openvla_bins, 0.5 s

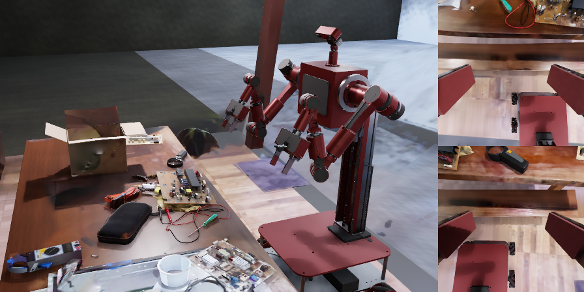R 45 -102 2318, -51 85 10, -36 -32 87, 92. L 245 83 1730, -44 89 14, -36 -32 88, 91. Base. Head 0 47. Camera 851, 0 -94 -34

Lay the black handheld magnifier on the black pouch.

128 128 128 128 128 128 254 128 128 128 128 128 128 254 143 115 128 128 128
